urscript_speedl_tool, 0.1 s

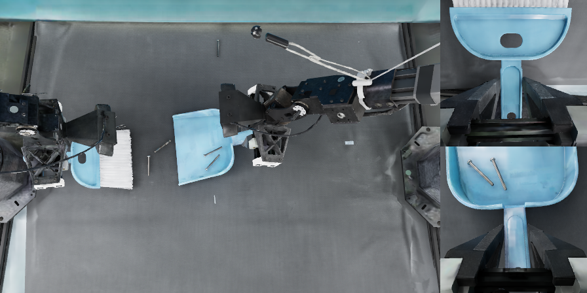R 45 767 247, -42 91 -2, -4 0 100, 23. L -319 722 195, -19 98 -2, 14 0 -99, 24. Camera 815, -1 96 28, 100 1 0

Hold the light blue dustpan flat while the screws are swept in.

speedl(in_tool([0.006, 0.004, -0.005, 0.00, 0.00, 0.00]), a=5) # right
rq_move(255) # right
speedl(in_tool([-0.001, 0.000, 0.003, 0.00, 0.00, 0.00]), a=5) # left
rq_move(255) # left
